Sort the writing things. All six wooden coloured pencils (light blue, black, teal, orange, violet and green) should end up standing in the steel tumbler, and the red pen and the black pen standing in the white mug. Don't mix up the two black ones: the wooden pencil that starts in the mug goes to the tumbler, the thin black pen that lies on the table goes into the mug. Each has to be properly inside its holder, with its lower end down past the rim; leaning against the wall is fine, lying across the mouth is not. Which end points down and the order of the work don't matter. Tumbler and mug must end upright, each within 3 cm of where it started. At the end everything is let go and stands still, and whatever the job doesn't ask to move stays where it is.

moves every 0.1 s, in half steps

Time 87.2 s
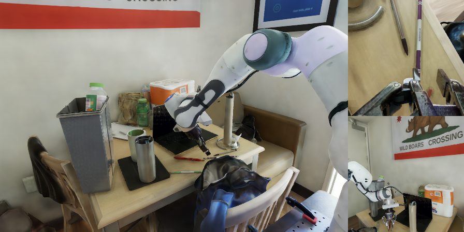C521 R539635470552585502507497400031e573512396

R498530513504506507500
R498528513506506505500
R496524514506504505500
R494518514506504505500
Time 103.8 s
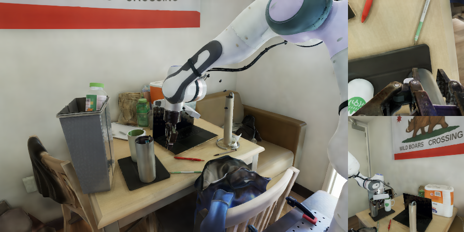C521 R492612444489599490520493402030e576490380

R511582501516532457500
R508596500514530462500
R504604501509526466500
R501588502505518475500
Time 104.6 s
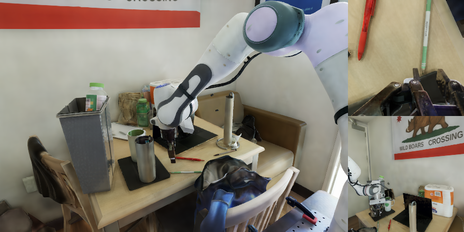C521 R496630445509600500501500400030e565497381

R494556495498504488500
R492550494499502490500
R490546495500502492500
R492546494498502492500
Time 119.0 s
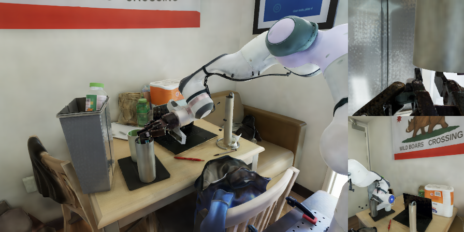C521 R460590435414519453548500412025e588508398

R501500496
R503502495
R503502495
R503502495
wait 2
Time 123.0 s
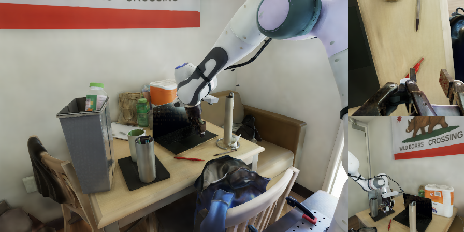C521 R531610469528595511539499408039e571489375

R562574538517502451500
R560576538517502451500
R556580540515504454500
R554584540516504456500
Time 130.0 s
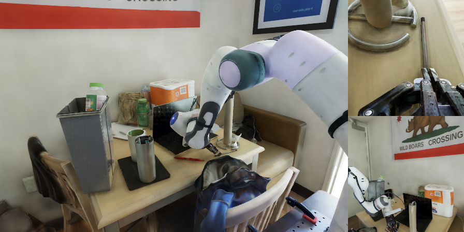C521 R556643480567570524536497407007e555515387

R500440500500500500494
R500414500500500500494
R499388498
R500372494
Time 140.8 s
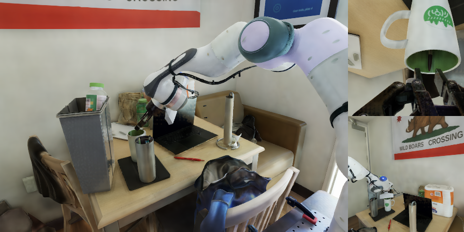C521 R452599473435575513484504401025e565505387

R590510485491502490500
R595534482491502490514
R594544480491502492514
R590540479492502494512
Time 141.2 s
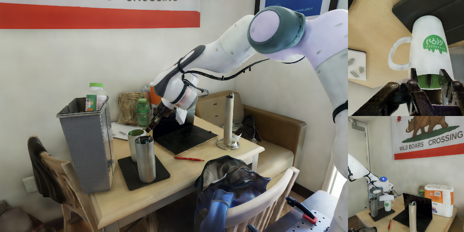C521 R466603473439578512483502402037e571500387

R587534482494502495500
R585528485496502495500
R584526487498502494500
R584522489498504494500
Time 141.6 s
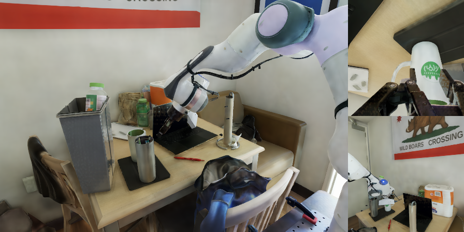C521 R480609471442581511482501402039e576497387

R584522489
R584518489499504496500
R584518489499504496500
R585516491499504496500
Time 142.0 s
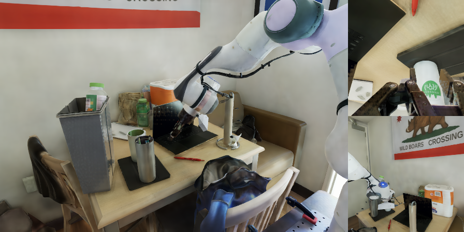C521 R493613470445582512481501402039e582494386

R585514491497502497500
R585512491497502497500
R586512493497504497500
R581514492497504497500
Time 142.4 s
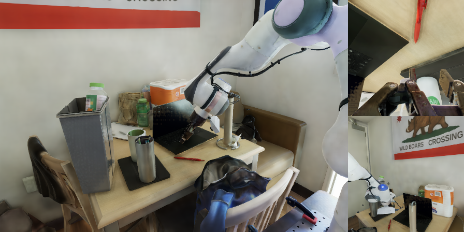C521 R507617470447584512479501402039e587492386

R579518491497502497500
R573526493497502497500e536496502
R571532493497502497500
R562546498
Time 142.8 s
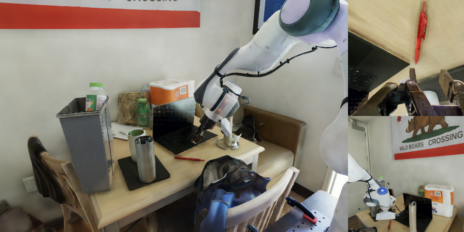C521 R520622468450586511478499403039e592491386

R553554503501502496500
R529546506
R509550510
R495550512
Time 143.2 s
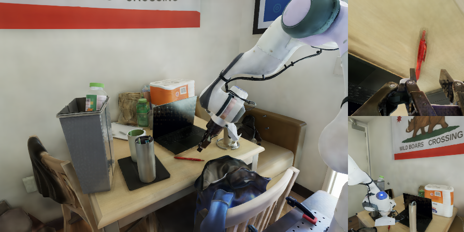C521 R527628467452587511477500403039e594493388

R490550516
R489546518
R488536522
R485530526
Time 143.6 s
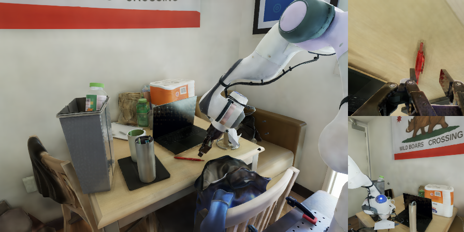C521 R528634466453588511478500403039e594496390

R483526528
R481524527
R481526527
R481526527
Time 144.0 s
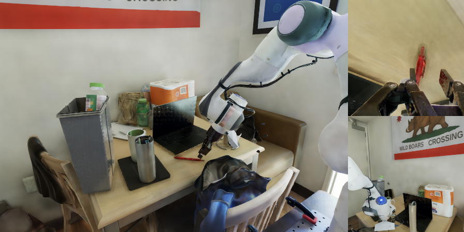C521 R528637466453587511478500403039e595498392

R481524527
R481520527
R483514526
R483510526
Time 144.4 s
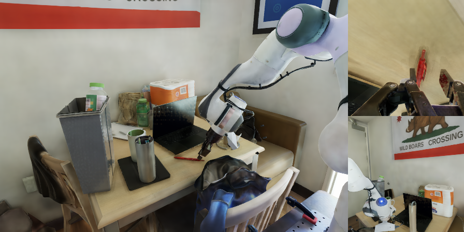C521 R527638466452587511478500403039e595499393

R485508526
R484508524
R484508524
R487508521
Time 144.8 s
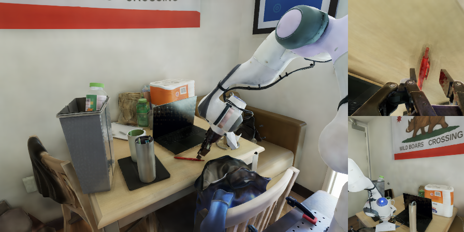C521 R526639468452587511477500403039e595500394

R490508516
R494506508
R497502503
hold
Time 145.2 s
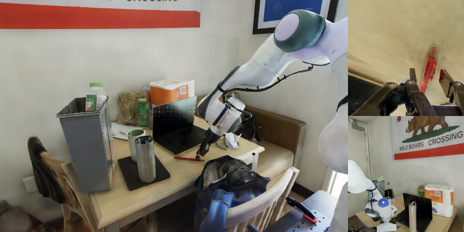C521 R525640470451586512477500403039e595502395

R501496498
R501496496
R501496496
R503498495
R503498495
R503498495
R503498495
R503498495
R503498495
R503498497
R503498497
R503496497
R504496499
R504498499
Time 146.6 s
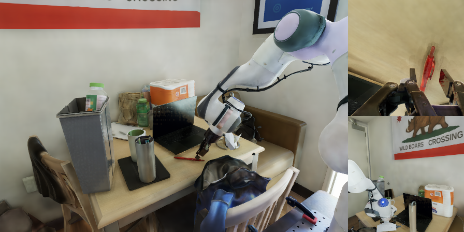C521 R525640469451586512477500403039e595502395

hold
hold
hold
hold
hold
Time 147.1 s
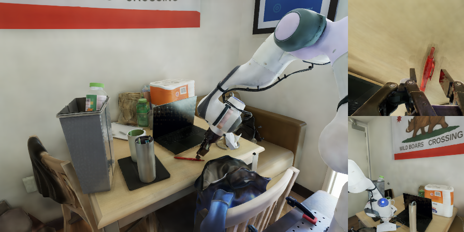C521 R526639469451587512477501403039e594502395

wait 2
R496506501
R494510502498502499500
R492512502
R491518505
R490518507
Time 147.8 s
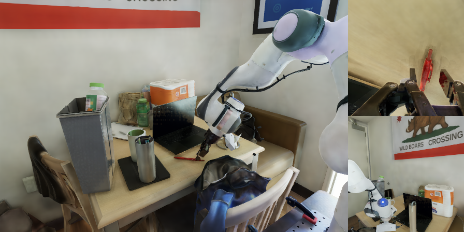C521 R525641468452587511477500403039e593502395

R492516509
R493520512
R493524512
R491528513
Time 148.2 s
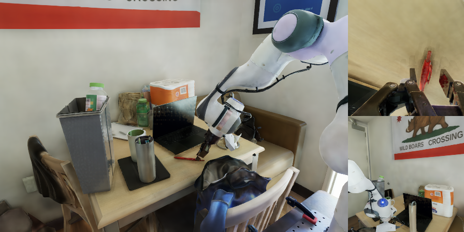C521 R526641468453587511477499403039e593502395

R491530513
R490530516
R490530516
R491530517
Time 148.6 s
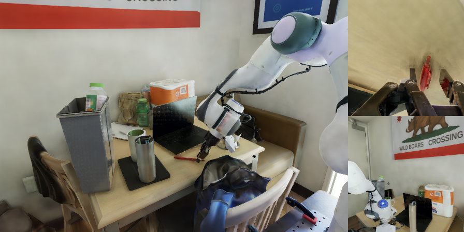C521 R526644468453587511476499403039e593504396

R491530517
R491532517
R490532516
R500500500500500500500
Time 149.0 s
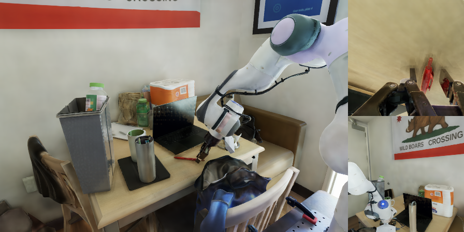C521 R525644468453587511476499403039e593505397

R500500500
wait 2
R500500500500500500462
R500498500500500500462
R500498500500500500464
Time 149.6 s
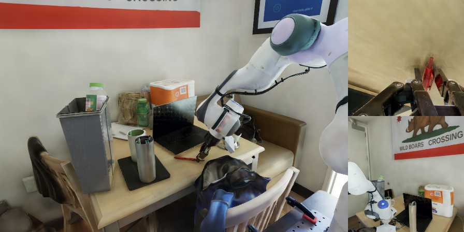C521 R525644468453587511476499403021e593504396

R499500498500500500474
R499486498500500500484
R499472498500500500491
R499442498500500500491
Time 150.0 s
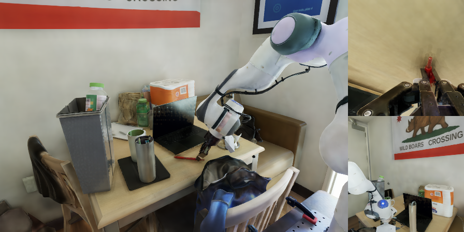C521 R525643469453587512475500403009e593503395

R499414498498500501491
R500386494
R502368491
R503376489
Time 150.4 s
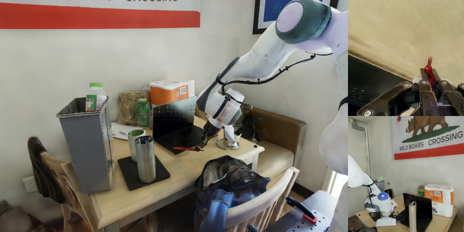C521 R525628470452587513474500403009e592495389

R506390484
R507430481
R507466483
R506492486
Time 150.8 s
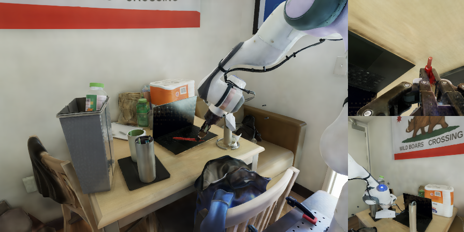C521 R525616470453587513474500403009e592487381

R503506489
R502508491
R498504494
R497502497
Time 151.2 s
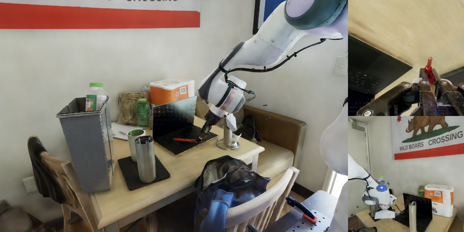C521 R526617468453588511475499403009e592486381

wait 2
R497498505
R497498505
R497498505
R499498504
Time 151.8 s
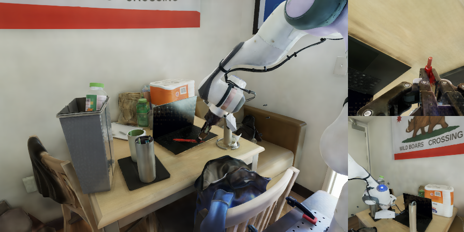C521 R525617468453588511476499403009e592486381

R499500504
hold
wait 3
R485494500494508502491
R470486503486516502491
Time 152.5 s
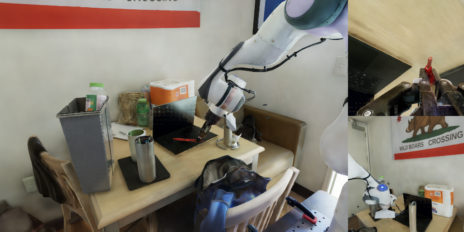C521 R525616468452587510474497404009e591487381

R449474503478526503491
R430464504471532502491
R420458503468536503491
R418454504466538504491
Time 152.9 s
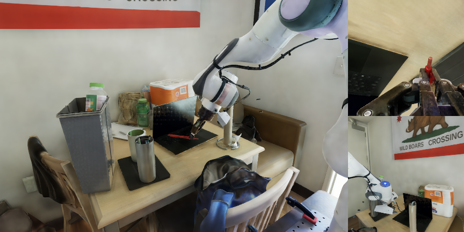C521 R515611468452588504459482411009e588487380

R420454505464540505491
R423456507464542505491
R423458509463542503491
R421462509463540503491
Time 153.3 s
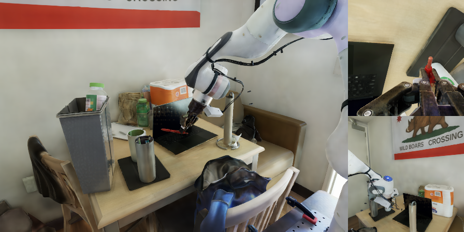C521 R504603468450587498442465426009e583487379

R417464510463540503491
R416468511464540505491
R414468513464542505491
R414468511462542505491
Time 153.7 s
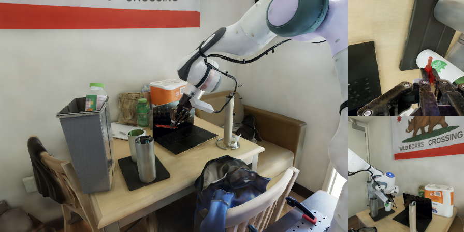C521 R493597468448585492430452448009e580489380

R414468511462542505491
R412466512462542507491
R412466512462542507491
R412464512461542508491
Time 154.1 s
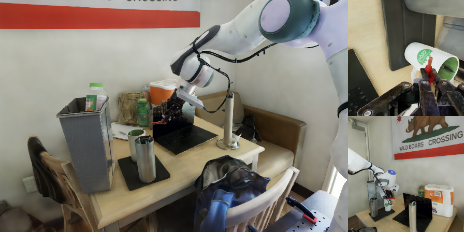C521 R482591469445582488422444473009e576492382

R414464511461542510491
R416464513461542510491
R420466512461542510491
R424468510461542510491
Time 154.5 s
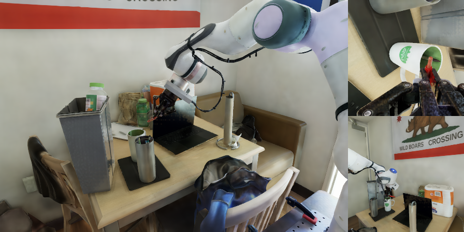C521 R472585470440578485421439501009e573496384

R426468510461542510491
R430468509461542510491
R433468508461544508491
R437468506459544508491
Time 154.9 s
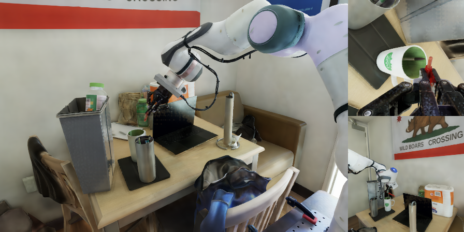C521 R464579470435574485425440529009e570498385

R442470507459544508491
R445470506459542510491
R450474507461542510491
R454474508461542510491
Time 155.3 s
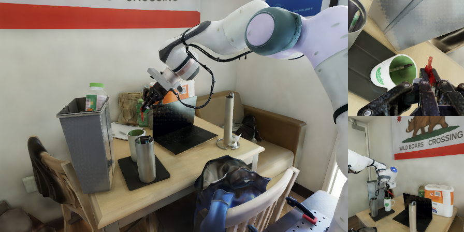C521 R458575470429569485436447555009e569499385

R459476508461544508491
R461476510461546508491
R466478510461546508491
R468478512463548509491
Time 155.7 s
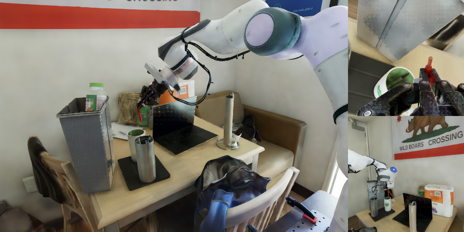C521 R454571470425565486450459576009e568499384

R472480511463548509491
R478482509464548507491
R481486506462548505491
R484488503462550505491
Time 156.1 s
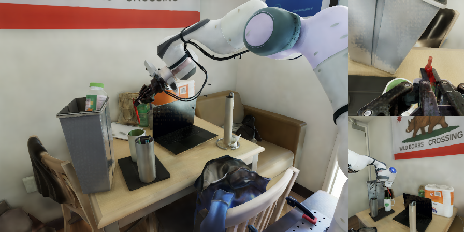C521 R451568472421560490468473591009e567499384

R487494500462550505491
R491500497462550505491
R494518495464546505491
R496536495466546504491
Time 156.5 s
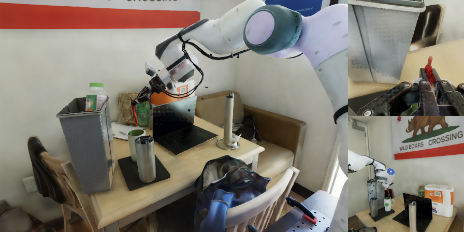C521 R448568473418556496489491599009e567498383

R501560496475534501491
R503578495485524500491
R503592497492516500491
R501600502496512501491
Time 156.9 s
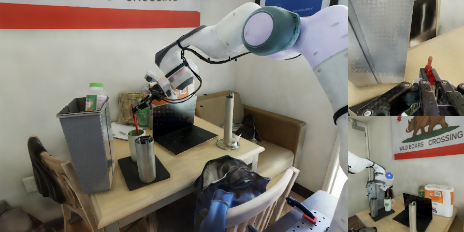C521 R449577472418557499498500600009e565500383

R499606502501508502491
R499604504501508502491
R500578506502508501491
R498566509503508503491
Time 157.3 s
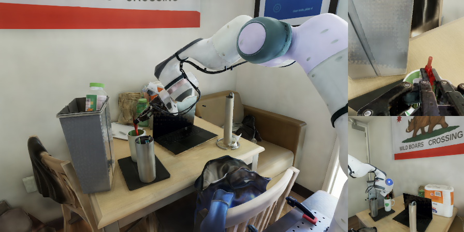C521 R449591471418558499499501600009e564504386

R497552509503506503491
R497546511504506505491
R497544511504506505491
R496534514504508505491
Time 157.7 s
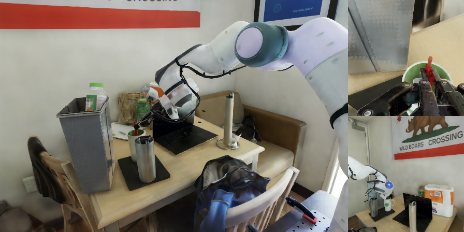C521 R450597470418558498498500600009e563507387

R494530514501508504491
R494526514501508504491
R493526512503508503491
R493528512503508503491
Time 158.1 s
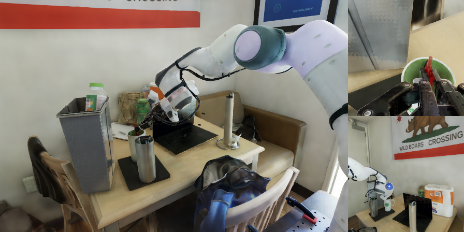C521 R450600470418558498499501600009e563509388

R495530512503506503491
R495524512504506505491
R496520514504506505515
R496514514504508505515
